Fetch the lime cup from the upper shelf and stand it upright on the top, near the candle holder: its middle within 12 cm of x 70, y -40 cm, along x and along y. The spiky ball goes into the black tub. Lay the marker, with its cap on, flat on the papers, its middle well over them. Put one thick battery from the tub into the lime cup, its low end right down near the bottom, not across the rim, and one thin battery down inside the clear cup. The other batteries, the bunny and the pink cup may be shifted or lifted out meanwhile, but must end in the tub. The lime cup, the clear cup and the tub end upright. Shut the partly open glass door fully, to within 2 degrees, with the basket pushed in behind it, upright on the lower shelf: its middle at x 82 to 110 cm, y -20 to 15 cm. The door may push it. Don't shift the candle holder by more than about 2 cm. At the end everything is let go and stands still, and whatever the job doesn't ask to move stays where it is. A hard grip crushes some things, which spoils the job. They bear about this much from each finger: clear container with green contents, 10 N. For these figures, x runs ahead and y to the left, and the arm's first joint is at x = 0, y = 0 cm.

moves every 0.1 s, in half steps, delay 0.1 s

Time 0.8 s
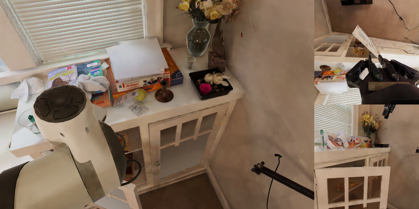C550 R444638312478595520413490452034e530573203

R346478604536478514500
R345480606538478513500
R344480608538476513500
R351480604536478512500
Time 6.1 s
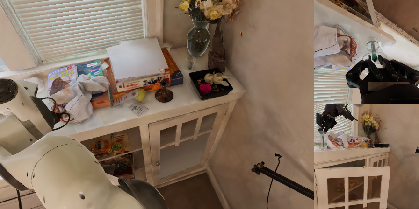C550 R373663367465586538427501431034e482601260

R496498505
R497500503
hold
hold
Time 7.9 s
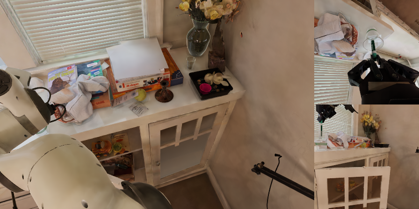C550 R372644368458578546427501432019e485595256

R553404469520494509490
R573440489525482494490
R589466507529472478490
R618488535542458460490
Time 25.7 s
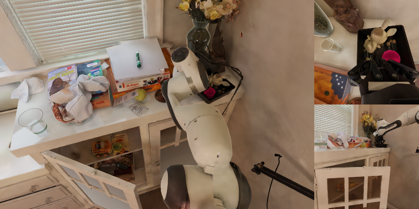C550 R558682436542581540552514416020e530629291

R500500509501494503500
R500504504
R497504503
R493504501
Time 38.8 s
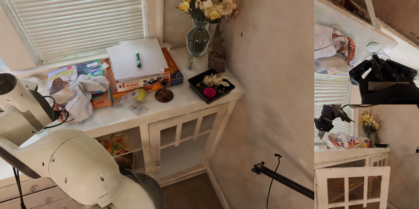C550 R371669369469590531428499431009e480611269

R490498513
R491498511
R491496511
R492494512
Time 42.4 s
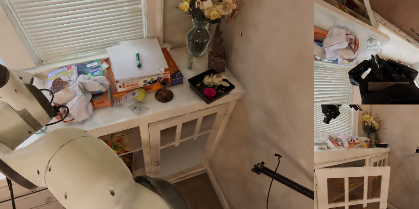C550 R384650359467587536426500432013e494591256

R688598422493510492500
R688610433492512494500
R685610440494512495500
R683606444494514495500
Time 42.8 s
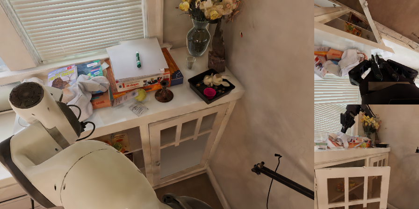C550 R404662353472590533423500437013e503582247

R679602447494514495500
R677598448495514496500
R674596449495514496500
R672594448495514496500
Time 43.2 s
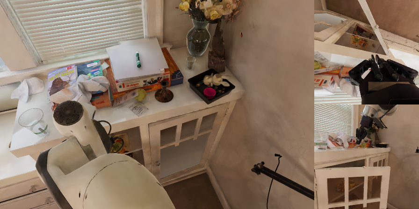C550 R431681349479593530417500444013e509578241

R670592449495514496500
R664592451497512497500
R659594453497512497500
R631598451499510497500
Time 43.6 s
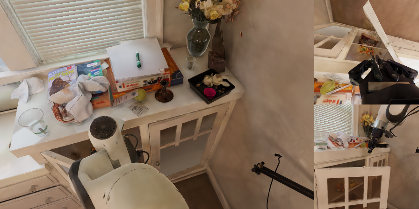C550 R454697345485595527413500450013e512577240

R605600451501508498500
R567598453
R542600460
R526592461
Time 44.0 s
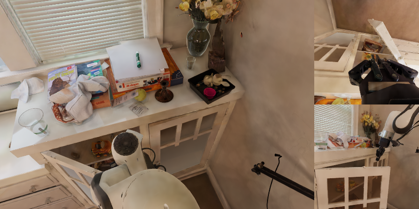C550 R466712339487596526412501453013e513578243

R517584462502498501500
R506558452
R497532444502498501500
R493510438502498501500
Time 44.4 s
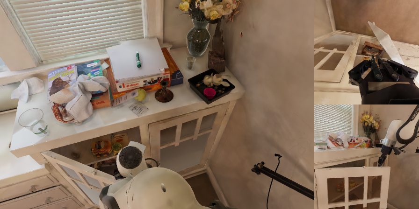C550 R467723334487596524412501452013e512581248

R493498431500498500500
R491490417497494497500
R489490397494490495500
R481490375491484491500
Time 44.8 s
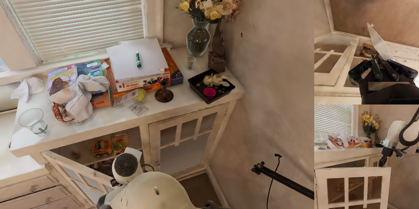C550 R464724329487596523414500450013e511580247

R478490363487482490500
R475492360485480489500
R474490361485480489500
R481490380487482490500
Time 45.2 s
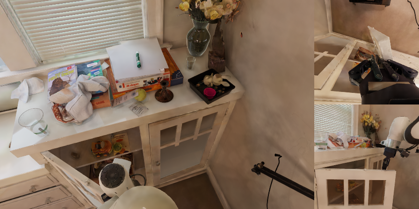C550 R457724313489598516419501441013e510578241

R491490397489482491500
R507490431494488493500
R517488457497494497500
R525490474
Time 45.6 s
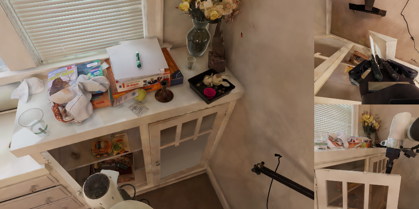C550 R452724300493599509424500435013e509576236

R526490481
R523490482
R523490482
R520490485
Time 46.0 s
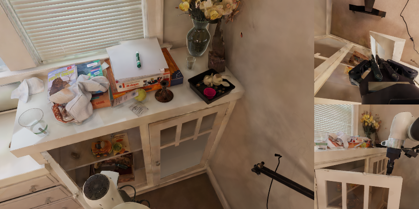C550 R453724299493599508424500434013e509576235

R516490489
R509492495
R504496500
hold
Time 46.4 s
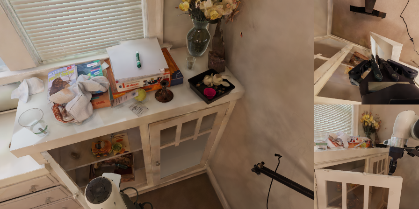C550 R455723298493599509425501434013e510575232

R498504504
R497504503
R497504503
R495504502
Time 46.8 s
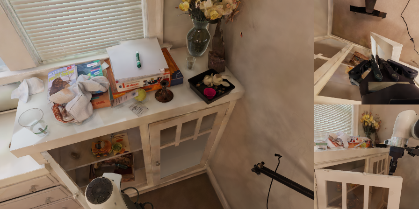C550 R455722298493599509425501434013e511575231

R495504502
R495504502
R497504503
R497504503
R497504503
R497504503
R497502503
R497502503
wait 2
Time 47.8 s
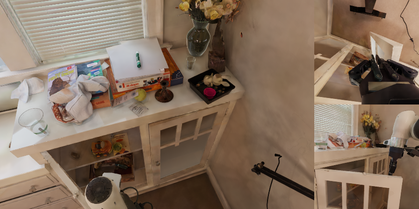C550 R455723298493599509425500434013e510575232

hold
hold
hold
R504504530504502502540
R506512560507506503540
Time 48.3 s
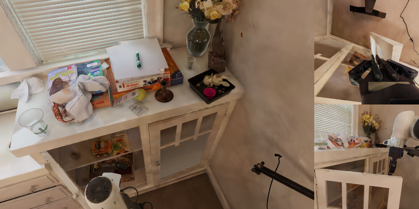C550 R455723298493599509425500434015e510575233

R509522607515510507540
R509536642517514510540
R506550663520518513533
R501560674521520516524
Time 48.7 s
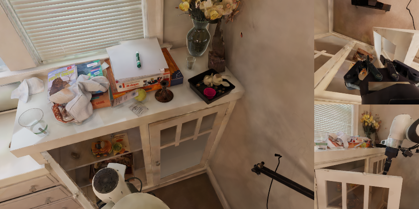C550 R457724316490598518421503439056e510579243

R494570675523522517514
R486576673525522518500
R475584668527522519500
R468590665529522519500
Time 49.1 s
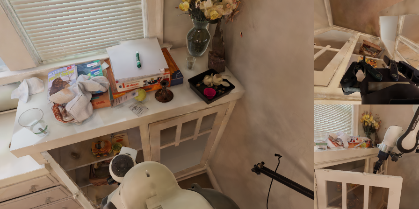C550 R459732339485594529415503448070e506588258

R460596658530516520500
R455600651530510520500
R447604638530502520500
R439606631529496519500
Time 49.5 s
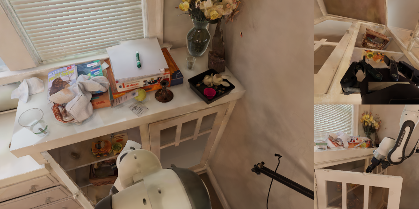C550 R455746364479587545411501455070e497608275

R434606617527490519500
R431604610528484517500
R438586590524482515500
R445570574523482512500
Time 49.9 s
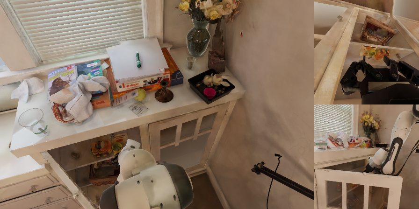C550 R448761378471580553413500451070e495628285

R460542550516486509500
R470520533512490508500e514558517
R476504515508492506500
R480496506507494503500
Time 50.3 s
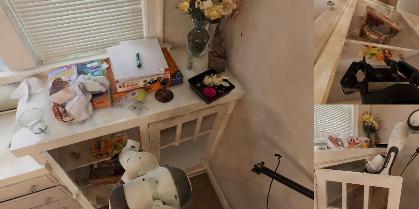C550 R445767384466576555415500448070e496640289

R484496502505494502500
R484496497504494502500
R487500494
R494502495
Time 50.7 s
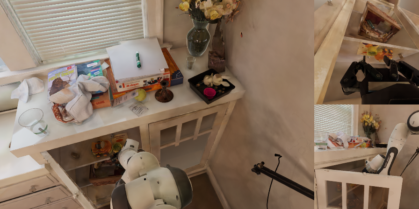C550 R443766385465575556415500447070e497642289

R499502497
hold
hold
hold
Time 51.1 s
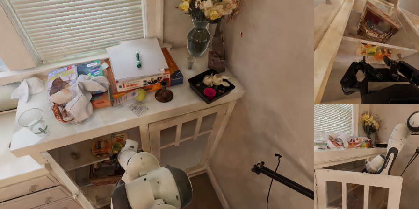C550 R443766385464575556416501446070e497642290

hold
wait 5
R493518515505498504500
R486536531511494509500
R481554546517492512500
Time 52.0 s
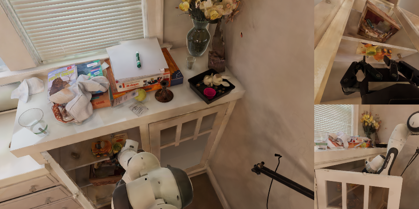C550 R442767385463574556417500445070e498644290

R479566556520490513500
R476566559518492513500
R472560558516494509500
R471548555512496508500
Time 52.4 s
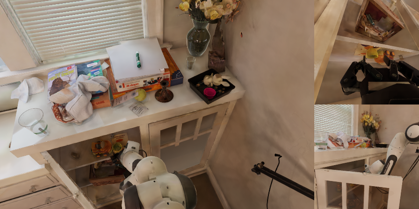C550 R440775390457568559419499441070e502659292

R471540551509498504500
R478528539
R487518529
R493512516
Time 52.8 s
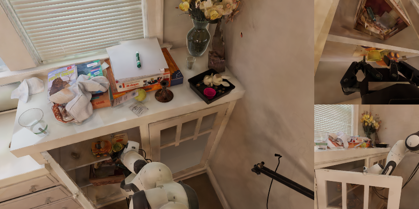C550 R437780396453564561420499440070e505672291

R493510510
R494508504
R495510502
R494508499
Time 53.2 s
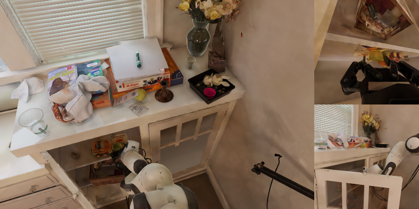C550 R437780398454564562420500440070e505675290

R495506498
R496504498
R496502498
hold
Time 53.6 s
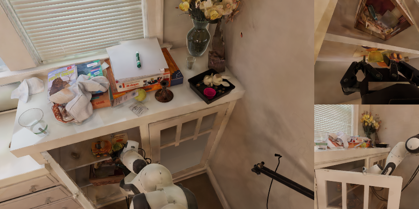C550 R436781398454564561420500440070e505676290

R498500499498500499460
R500498500498500499460
R500498500500500500460
R501498498500500500460
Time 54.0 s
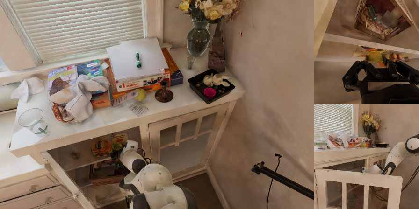C550 R436781398454565561420500440055e505676289

R501498498500500500460
R501498498500500500460
R510478487497500497460
R518456475492500494490
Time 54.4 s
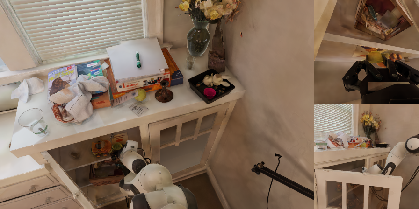C550 R436781398454565561420500440055e505673290

R537432451485502489490
R559412428479504488490
R574400397475508487490
R588392373472512485490
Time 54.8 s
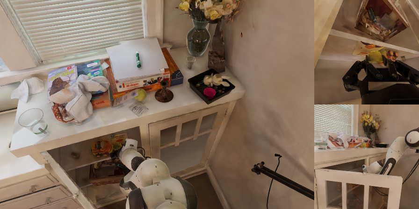C550 R438773394457569558421502438055e503658291

R588392338468520483490
R585400304465528484490
R586406278463532484490
R595414258459534484490
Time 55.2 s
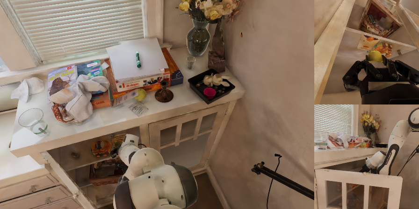C550 R444753384465575557417503445055e498630286

R615404271461536485490e501276369
R634384299464536486490
R637350355474530490490
R634324402482526492490
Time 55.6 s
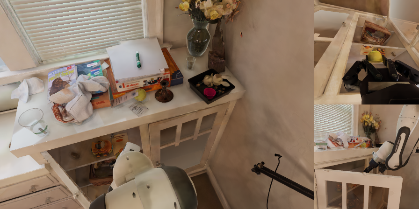C550 R454743362476583550410500457055e495607273

R630318435487522494490
R624322453490522498490
R613340463491520500490
R603358471493518501490
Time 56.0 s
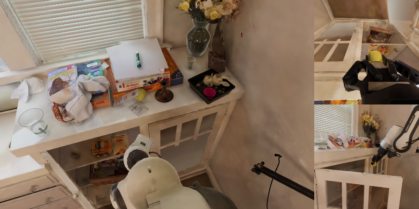C550 R473715357485587547405500469055e509585254

R604366487494520504490
R607368502495522506490
R613370522496526509490
R616370539496530514490
